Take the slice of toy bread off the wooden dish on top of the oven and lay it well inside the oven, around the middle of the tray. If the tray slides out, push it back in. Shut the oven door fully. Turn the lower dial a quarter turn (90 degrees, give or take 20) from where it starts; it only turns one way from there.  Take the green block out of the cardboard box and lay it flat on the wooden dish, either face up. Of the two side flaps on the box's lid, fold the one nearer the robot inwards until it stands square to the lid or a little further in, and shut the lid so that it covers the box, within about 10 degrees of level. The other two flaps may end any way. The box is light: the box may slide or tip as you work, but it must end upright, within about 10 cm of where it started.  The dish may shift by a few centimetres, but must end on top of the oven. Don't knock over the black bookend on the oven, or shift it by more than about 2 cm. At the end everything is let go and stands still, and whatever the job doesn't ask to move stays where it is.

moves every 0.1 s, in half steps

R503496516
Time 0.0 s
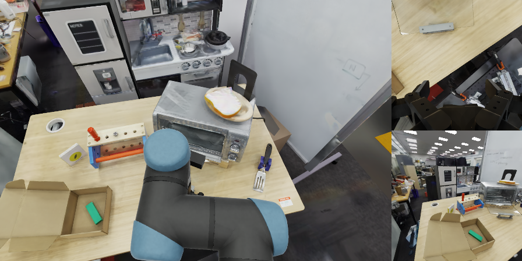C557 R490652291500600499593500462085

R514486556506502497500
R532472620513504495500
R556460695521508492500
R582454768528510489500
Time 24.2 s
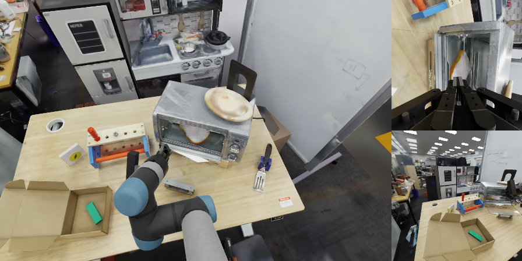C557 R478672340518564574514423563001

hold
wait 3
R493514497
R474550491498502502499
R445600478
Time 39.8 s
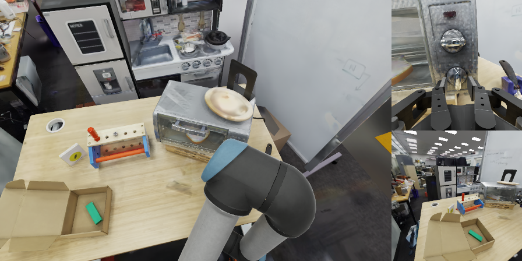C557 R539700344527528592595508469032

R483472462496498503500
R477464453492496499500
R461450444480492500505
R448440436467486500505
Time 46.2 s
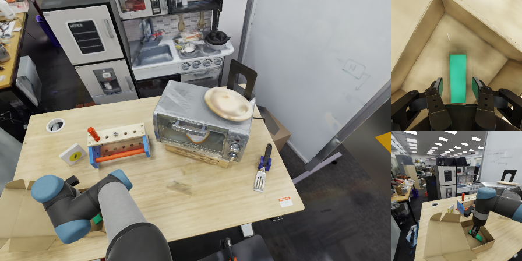C557 R400720298500600500575500566046

R502504500
hold
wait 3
R500506502
R500516502
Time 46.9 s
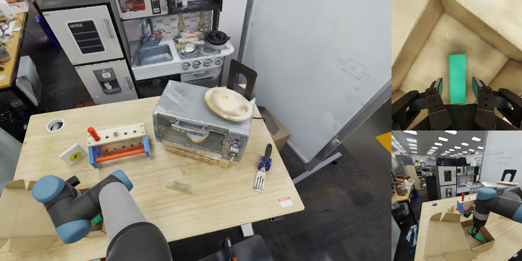C557 R400721298500600500576500565046

R500522502
R500526502
R500524500500500500494
R500524500500500500494
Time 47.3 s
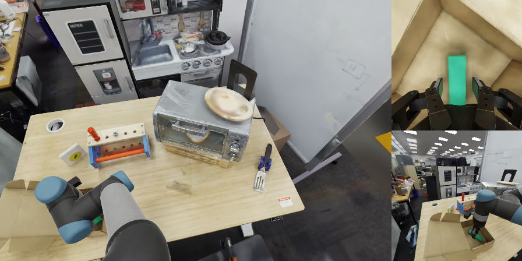C557 R400724298500600500576500565046

R500516500500500500460
R500510500500500500460
R500504500500500500460
R500502500500500500460
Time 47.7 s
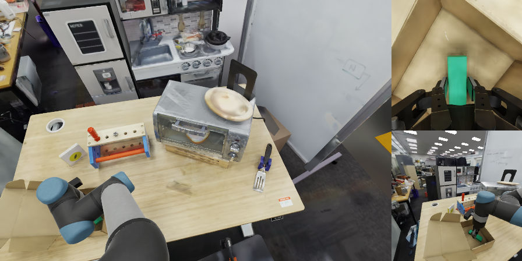C557 R400725298500600500576500565029

R500498500500500500468
R500494500500500500474
R500466500500500500474
R500440500500500500474
R500408500
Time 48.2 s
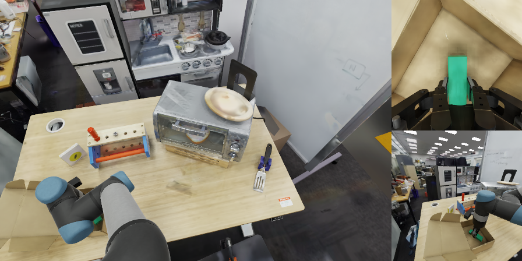C557 R400723298501600500576500565026

R498386500
R510370508500502502490
R519360515500504502490
R547362534500512502490
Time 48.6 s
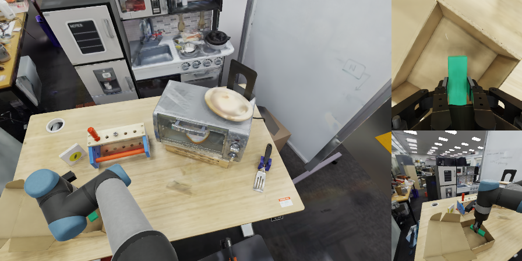C557 R401709299501600500576500565026

R572366550500518502490
R596372566500522502490
R610378575502526502490
R588406559502520502490
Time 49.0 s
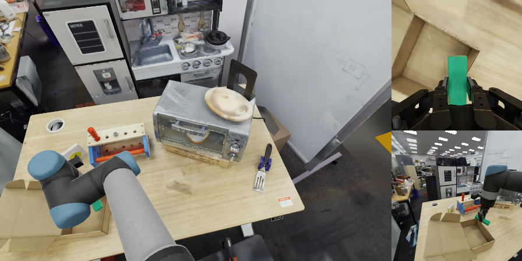C557 R412695306500600499582500558026

R593408562502522500490
R598408565502524500490
R607400572500526500490
R616392578500528500490
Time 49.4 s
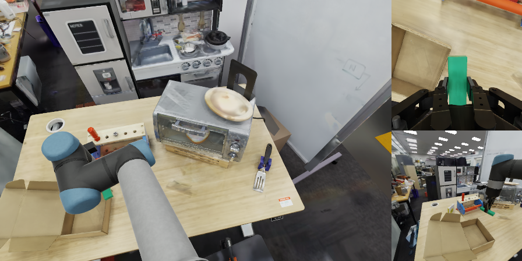C557 R423685313501600499587500549026

R593414562500522502490
R595412564502522502490
R598408565502524502490
R606402570502526502490
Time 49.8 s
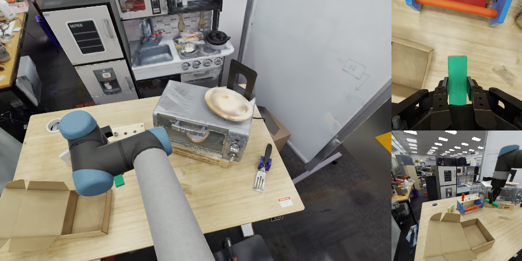C557 R435675322500600499592500540026

R613394575502528500490
R604404568500524500490
R592414560500522500490
R565438541500514500490
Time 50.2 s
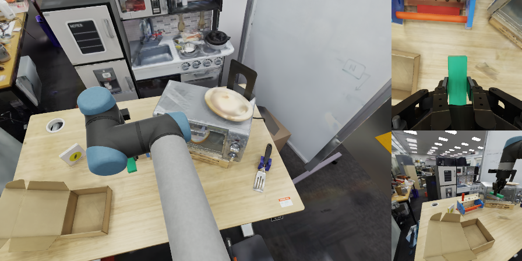C557 R448664330500600499595500530026

R541456525502508502490
R523472514
R509480506
R505486503
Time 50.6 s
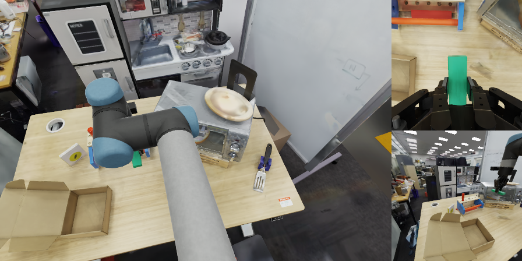C557 R452661332500600499596500527026

R500488500
R500490500
R500492498
R500496500
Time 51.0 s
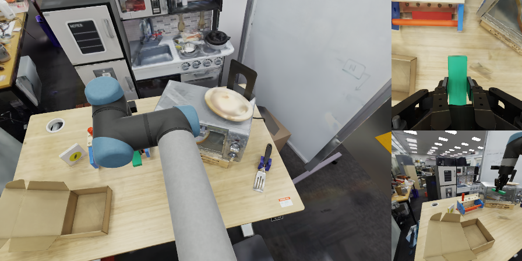C557 R452660333500600500596500527026

hold
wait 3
R512498518498504498490
R547488565498512498490
R604476631498522500490
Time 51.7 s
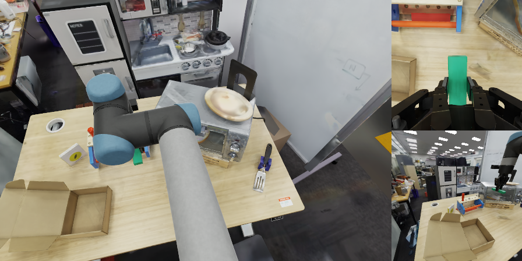C557 R454659335500600500597500526026

R675464699500534500490
R658470674500530500490
R719468706500536500490
R672478651500528500490
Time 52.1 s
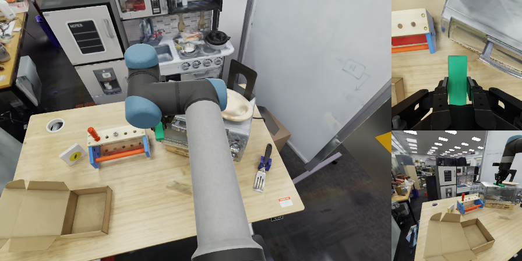C557 R473654357500600501599500513026

R735478672498534500490
R686486626498526500490
R744486640498532500490
R690492603498526500490
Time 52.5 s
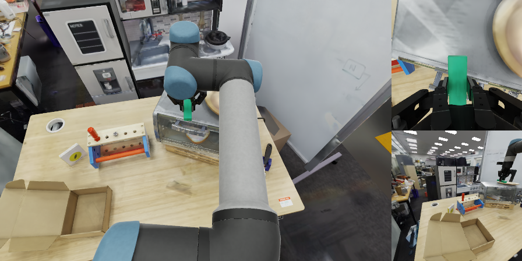C557 R498651375500600500600500501026

R731492606500530500490
R739494594500530500490
R692498570500524500490
R660502552498518500490
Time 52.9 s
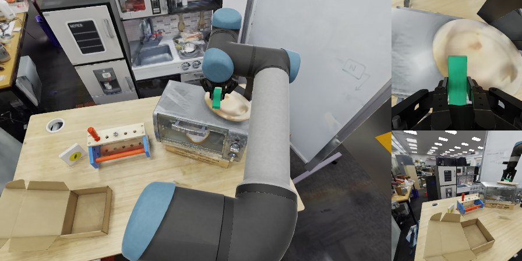C557 R525650386500600501599500489026

R603504532498512500490
R562506517498506500490
R532506510
R515508505
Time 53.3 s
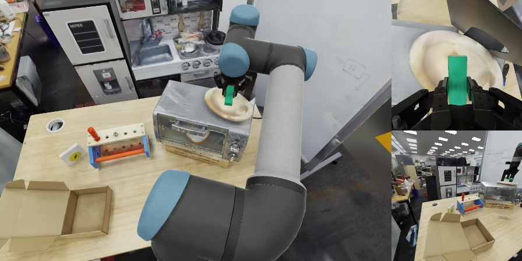C557 R534649389500600500599500485026

R507508503
R504508501
R502506502
R500506502
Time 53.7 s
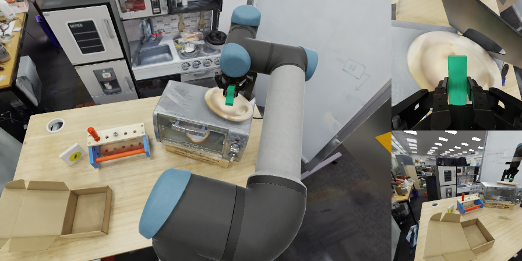C557 R535650390500600500599500485026

R500504500
hold
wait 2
R500510498
R500522498500498500490
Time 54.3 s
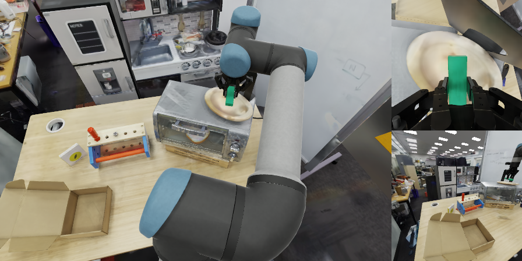C557 R535651390500600500599500485026

R502530498500496500490
R501536496500494500490
R501534496
R502530498
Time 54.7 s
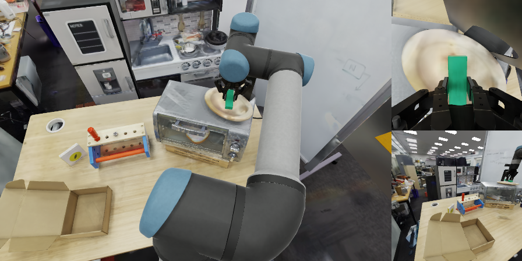C557 R535656389499600499599501487026

R502518498502498500518
R502508498502498498518
R500500498502500498518
R500496498502500500518
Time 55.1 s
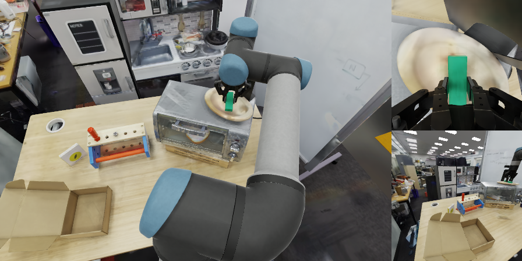C557 R535658389500600499599500488033

R500468498502500500517
R498442498
R483414483508500499491
R467394465516500497491
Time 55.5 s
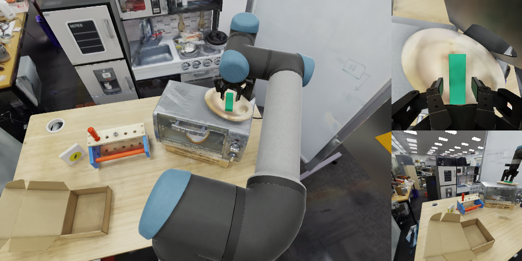C557 R535653389500600500599500488044

R442382440526500497477
R422378419536502495477
R407378403542502494468
R425408422534502496472
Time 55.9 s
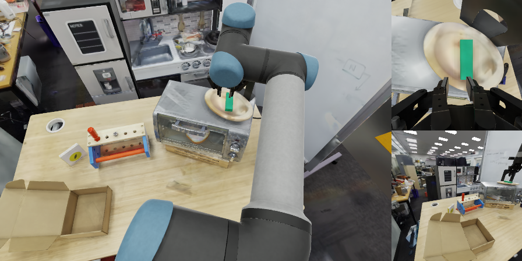C557 R527639380502599513599500487025

R420410417536500495479
R430422428532500496479
R432426431530500497486
R450446448522500498493
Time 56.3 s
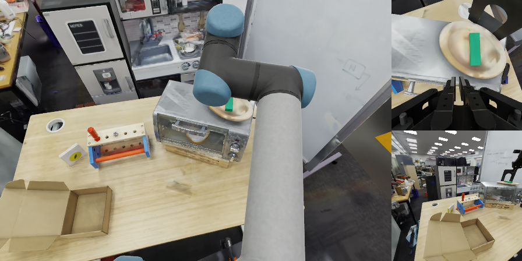C557 R519630372504597526599500487006

R465462466514500499493
R480478479508500501500
R488488490
R493492495
